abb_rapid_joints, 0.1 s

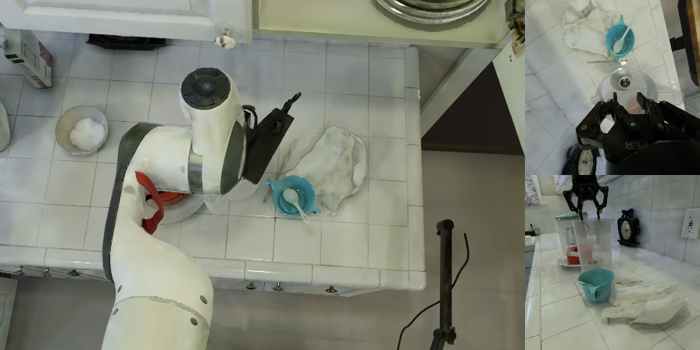R joints -30 -3 25 -121 -1 122 -67, 545 -56 417, 5 -6 -100, -89 46 -7, 50. Camera 229 -123 1378, 27 0 -96, 2 -100 0
MoveAbsJ [-30.0,-3.2,24.8,-120.7,-1.2,121.7,-67.3], vmax, fine, tool0;
g_MoveTo 50.0;

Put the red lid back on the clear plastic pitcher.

MoveAbsJ [-29.5,-6.0,24.7,-118.7,0.8,118.6,-67.9], vmax, fine, tool0;
g_MoveTo 50.4;
